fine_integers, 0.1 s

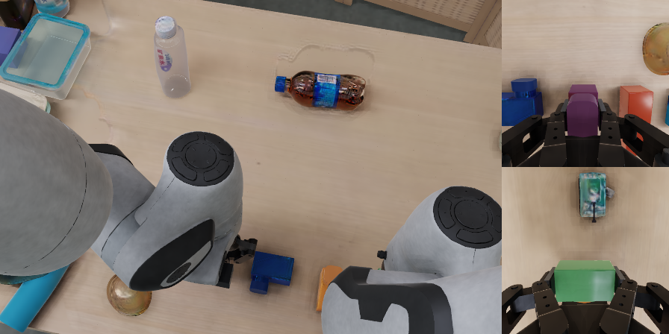R 299 -203 64, 0 1 -100, -100 1 0, 60. L 314 68 52, -2 2 -100, 3 100 2, 29. Camera 76 -33 897, 42 7 -90, 17 -99 0
29943,-20289,6402,-22046,22258,98,5972,31369,6811,5212,-454,-31169,-328,2949

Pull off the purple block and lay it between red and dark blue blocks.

29857,-20498,3239,-22109,22447,191,1991,31837,6623,3566,-277,-31340,-142,17
